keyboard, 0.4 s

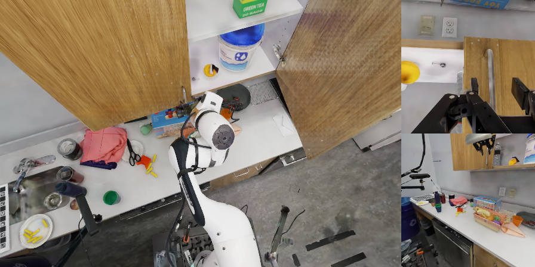R -55 754 466, -35 60 72, -90 1 -44, 48. Camera 1356, 0 92 39, 100 0 0

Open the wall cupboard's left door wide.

> a6 f2 w12 x1
